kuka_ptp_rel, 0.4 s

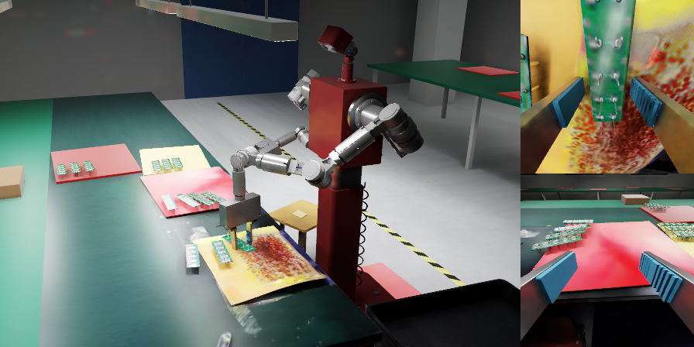R joints 46 -95 81 124 -35 -14 -154, 277 -394 118, 92 -2 -39, -3 -100 -1, 74. L joints -139 -103 148 -50 -34 92 20, 462 151 19, -3 2 -100, -95 -32 2, 55. Camera 952 1678 860, -32 -88 -34, -94 34 0

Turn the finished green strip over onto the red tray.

L: PTP_REL {A1 -0.02, A2 0.31, A3 -0.23, A4 -0.52, A5 -0.17, A6 0.18, A7 0.48}
L: GRIP(50.2)
